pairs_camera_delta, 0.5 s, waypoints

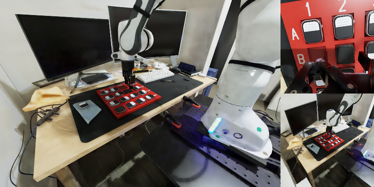R -74 -52 700, -2 85 53, 48 47 -74, 66. Camera 368, 1 -86 -52

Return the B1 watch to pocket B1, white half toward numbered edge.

position x=-167 y=+53 z=-105 rotation rx=-1.3 ry=+32.9 rz=+19.2 grip=+1
